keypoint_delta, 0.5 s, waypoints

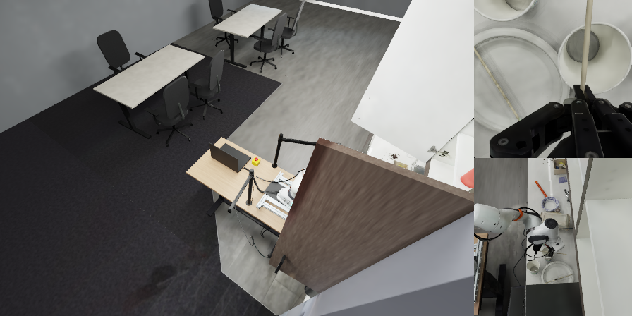R 1026 1721 655, -3 100 -5, 71 6 71, 5. Camera 1880, 0 78 62, 100 0 0

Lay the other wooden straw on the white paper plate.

R487548421504494471481499473
